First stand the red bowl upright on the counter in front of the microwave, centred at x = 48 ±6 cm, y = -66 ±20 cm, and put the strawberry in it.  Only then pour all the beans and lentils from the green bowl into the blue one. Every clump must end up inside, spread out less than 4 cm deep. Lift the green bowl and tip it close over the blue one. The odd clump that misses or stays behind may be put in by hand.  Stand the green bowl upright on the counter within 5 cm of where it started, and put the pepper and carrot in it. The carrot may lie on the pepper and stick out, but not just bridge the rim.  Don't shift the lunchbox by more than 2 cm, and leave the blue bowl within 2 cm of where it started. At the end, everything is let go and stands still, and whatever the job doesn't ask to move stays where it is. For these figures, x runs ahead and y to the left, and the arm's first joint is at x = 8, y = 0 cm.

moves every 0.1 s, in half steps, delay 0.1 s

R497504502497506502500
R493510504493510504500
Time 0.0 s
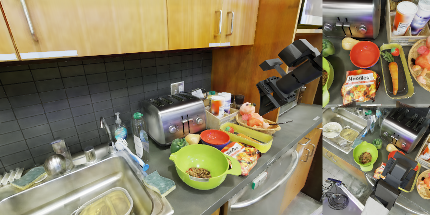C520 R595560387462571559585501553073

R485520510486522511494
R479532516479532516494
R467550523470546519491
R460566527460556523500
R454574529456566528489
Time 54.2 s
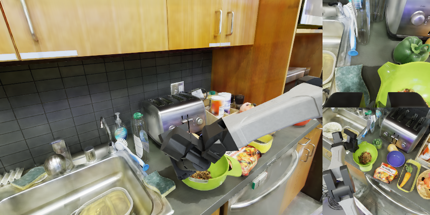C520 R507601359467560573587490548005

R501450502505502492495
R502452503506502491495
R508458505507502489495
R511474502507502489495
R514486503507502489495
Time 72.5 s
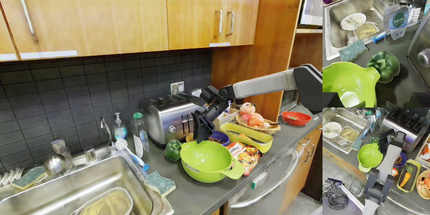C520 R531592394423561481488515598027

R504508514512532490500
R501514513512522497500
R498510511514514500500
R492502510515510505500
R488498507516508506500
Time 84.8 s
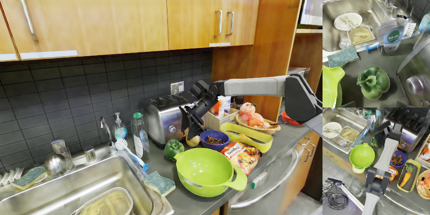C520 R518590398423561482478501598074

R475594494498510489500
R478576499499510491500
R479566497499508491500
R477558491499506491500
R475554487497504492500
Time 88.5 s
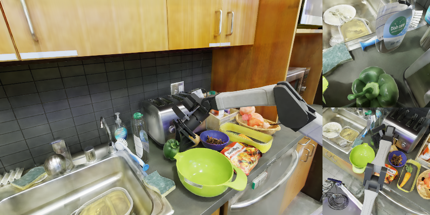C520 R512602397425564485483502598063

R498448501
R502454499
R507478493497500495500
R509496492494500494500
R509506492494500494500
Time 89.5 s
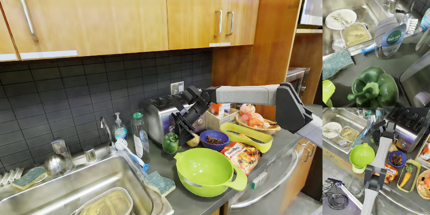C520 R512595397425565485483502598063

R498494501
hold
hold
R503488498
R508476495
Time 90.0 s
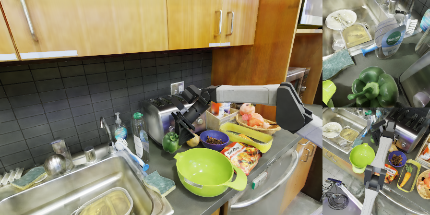C520 R512594397425565485483502598063

R519446488
R526416481
R538384467501500502500
R545350455505502504500
R550350426509508504500
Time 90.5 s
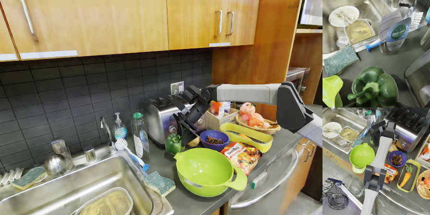C520 R516590394429568483483507598063

R551374397510514501500
R544416375509518499500
R525446375512520500500
R521464383512522500500
R524466395513526501500
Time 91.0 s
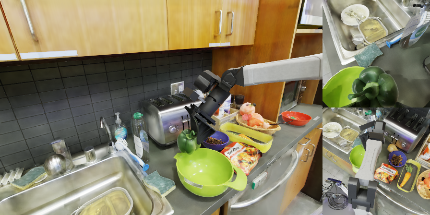C520 R527579368435575488491507599063

R523482417512528504500
R521500432511526507500
R508526464512520511500
R498546489510516512500
R488552507510512515500
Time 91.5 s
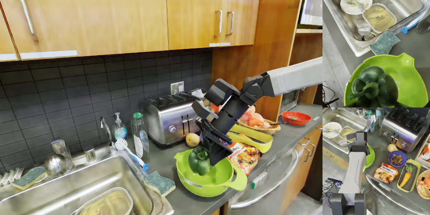C520 R534588352440580496501505600063

R481548512509508518500
R478536509507504519500
R478532507506502517500
R480530506506502513500
R486532504504500510500
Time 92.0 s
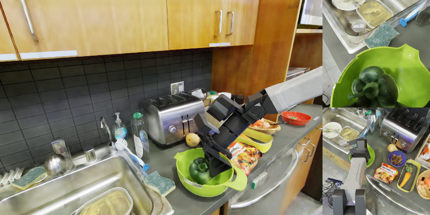C520 R533597354436577501504502600063

R491524501503500508500
R494516499503500508500
R494508499502500506500
R494504499502500506500
R496504498502500506514
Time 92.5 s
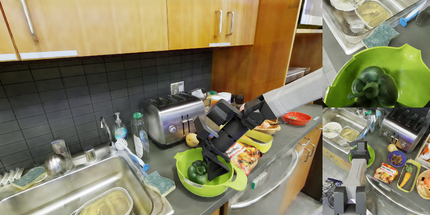C520 R532599354435576501504502600063

R499506498500500504512
R499504498502500503508
hold
hold
R501496497
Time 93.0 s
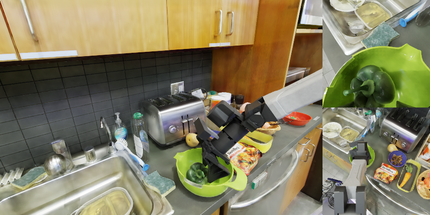C520 R532600354434575502504501600073

R502496496
R502496496
R501496497
R499494498
R509488499
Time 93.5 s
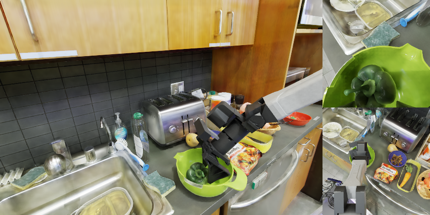C520 R532601354434575502504501600073

R516482499
R531468500
R540452500
R544434503
R546430502
R541442505
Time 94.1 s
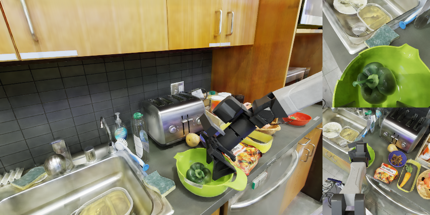C520 R536593352432573503504500600073

R532452506497500495500
R522468505497498495500
R513470506
R507470507
R505470508
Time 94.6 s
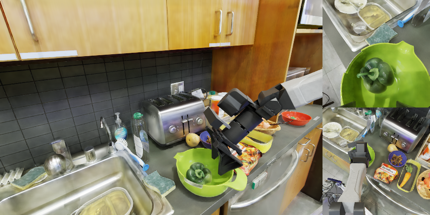C520 R539591352435576502505501600073

R502468511
R502468511
R501472509
R501480502
R501492497
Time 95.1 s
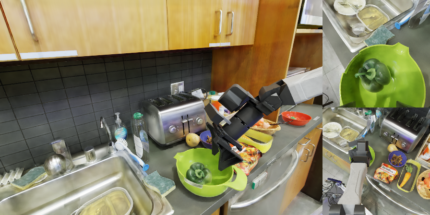C520 R540587354433574503505500600073

R501502494
R501506497
R500504500
hold
hold
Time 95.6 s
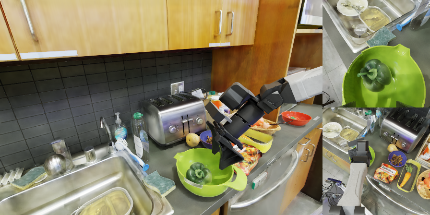C520 R540586353433575501503501600073

R498504501
R498504501
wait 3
R499492503
R499480503
R511460517497508495500
R522448531495514492500
R551456565488526481495
R574476588481536474495
R599500608474546462489
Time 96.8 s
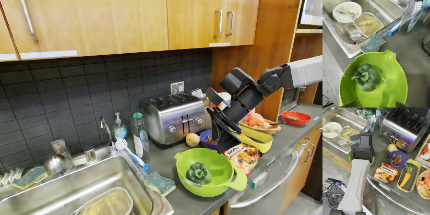C520 R542573364433574508513501599066

R612522614465552456489
R624538606460554452489
R633542598460556452496
R643546587463554452491
R647552580464552454500
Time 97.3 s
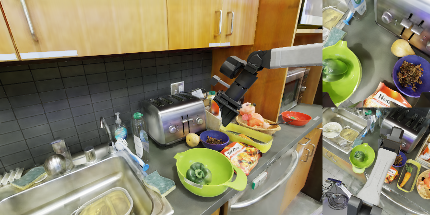C520 R562571392452587515547511588045

R654562571465550456500
R656568567466550458500
R648568558469546458500
R638564554471542462500
R606572537477532467500
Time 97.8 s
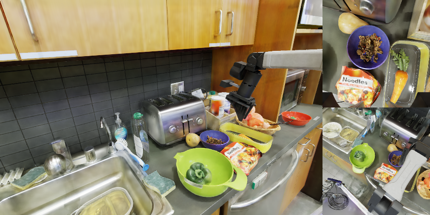C520 R589579411474596511574512566045

R579578521481524474500
R549576502484514479500
R526574496488508484500
R511564495490506488500
R506554501494504490500
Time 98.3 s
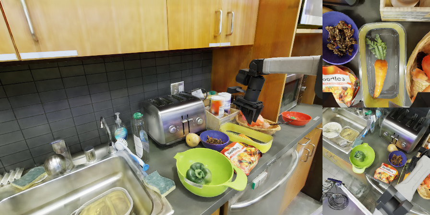C520 R600587413482598506580511559045

R503542505497504492500
R503538505497504492500
R504538502497504492500
R504536502497504492500
R504532502497504492500
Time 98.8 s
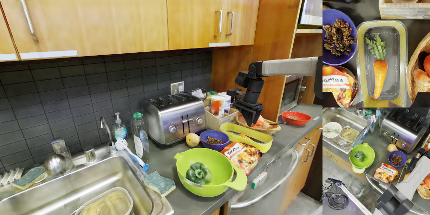C520 R600589413483598506581510558045

R502522503498502494500
R499512503
hold
hold
R498500497
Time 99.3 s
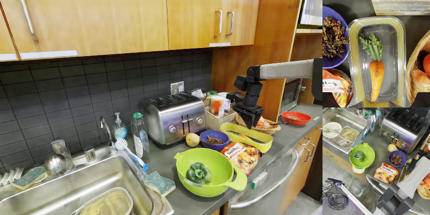C520 R601592414486599506582508557045

R497498495
R497498495
R496498498
R497496499
hold
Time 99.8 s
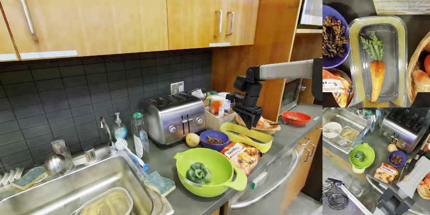C520 R600593414486599505582508557045

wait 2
R495504508498500501500
R492514517497502502500
R488538522
R487558517
R490564511
R489566509
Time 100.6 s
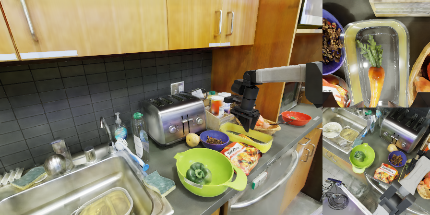C520 R599599416487599504582509557045

R489562509
R488556510
R487550513
R489544509
R491532508
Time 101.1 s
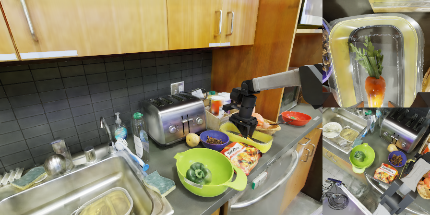C520 R599609417487599503582509557045

R493522507
R494514506
R495510503
R496510500
R497510499
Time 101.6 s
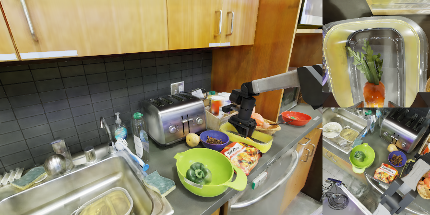C520 R598610418486599505582509557045

R496510498
R496508498
R496506498
hold
hold
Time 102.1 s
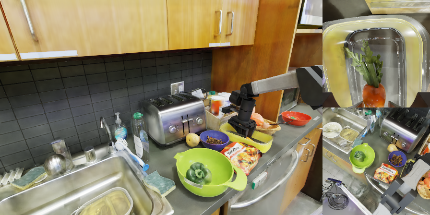C520 R598612418487599504582509556045

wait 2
R499498498499500503492
R499498498499500503492
R499498498499500503484
R500496500501500502484
R501496502501500502484
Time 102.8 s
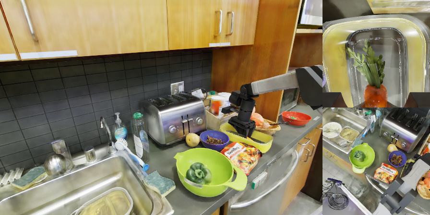C520 R598612417486599504582510556031

R501496502500500500484
R501496502500500500484
R501496502502500499492
R501496502502500499492
R503486501500500500492
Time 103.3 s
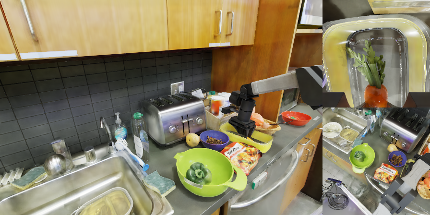C520 R597612417486599504582510556029

R503476501
R503458501
R503438501
R504418502
R504410500
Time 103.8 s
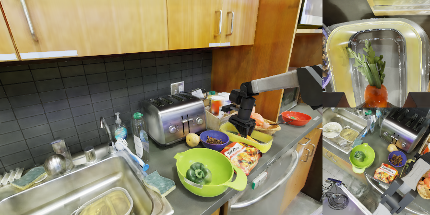C520 R597607418485599504582510556029

R507420493
R509436487
R510458482493500497490
R511472484
R510482486
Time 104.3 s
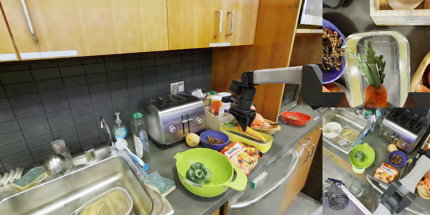C520 R597598419485599505582510556029

R506484491
R506484494
R505484497
R503486498
R504490500
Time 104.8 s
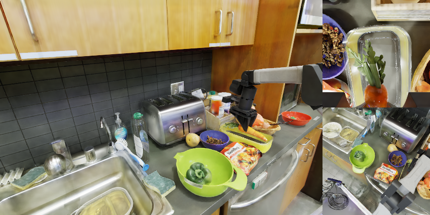C520 R597597418486599504582510556029

R502496499
R502498499
hold
hold
hold
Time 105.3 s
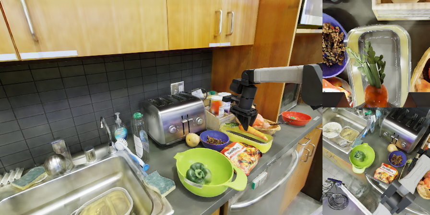C520 R597596417486599503582510556029

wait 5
R501486502504500502490
R500474500508500505490
R499444498513500509490
R494416494520500513490
R464396477526502519490
R438392461528502522490
R395412446529504524490
R356436433527502523490
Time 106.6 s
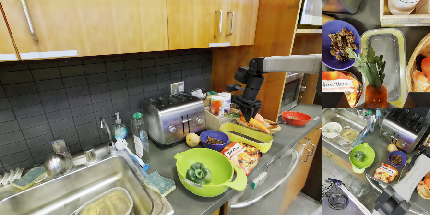C520 R593579412478596516582509557029

R337458421524502523490
R339466424524506523490
R354474427527512521490
R362476428530516521490
R369482424530518521490
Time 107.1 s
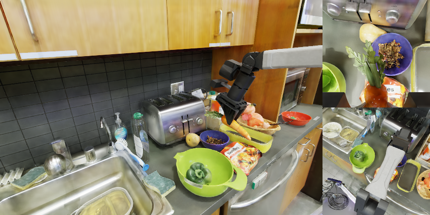C520 R561575391467591524577512563029

R370488421531520523490
R373498419531520523490
R376504420529520524490
R404532445526520522490
R430556471522520519490
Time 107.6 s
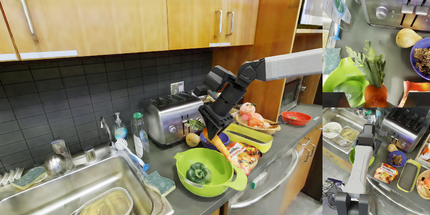C520 R536578369459584536576510564029

R466578503516520514490
R483582522515518512490
R484568527512514511490
R483560522511510510490
R482548521508508509490
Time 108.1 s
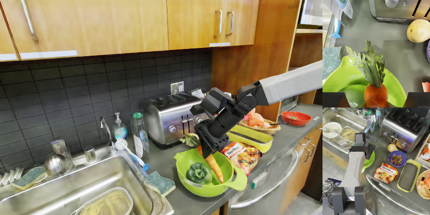C520 R534591367458581541579510561029

R487552517506508506490
R495548515506508501490
R500542512504508500490
R502534511503506498490
R504530510503506498490
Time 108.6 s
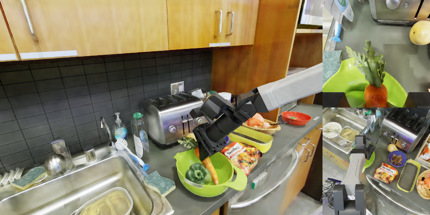C520 R532594368455578543579512560029

R504530510503506498517
R505530508502506496517
R506528506501506497513
R507520503
R504510502
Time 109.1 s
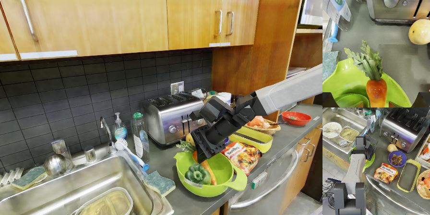C520 R533598369457578545580511559045

hold
hold
hold
hold
hold
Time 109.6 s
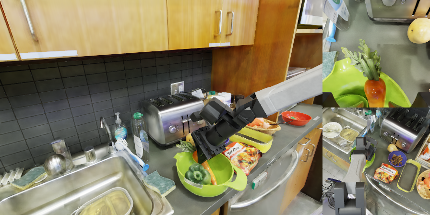C520 R532598369457578545581511558045

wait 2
R502490496
R504478495
R507454493
R511430488
R530396491502496499500
R543366494506492501500
R580354506510482501507
R611354518514472500507
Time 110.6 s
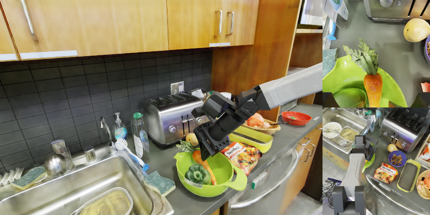C520 R537588368458579545580508559047

R626374527515466498509
R633408520511462491500
R613440502506462487506
R594460488503462486500
R572470478500466488500
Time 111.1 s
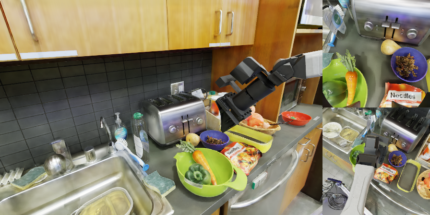C520 R558569377453574548573502569058

R556472476499470491500
R536478475500476496500
R524482475499482498500
R517482475497486499500
R516482476497488499500
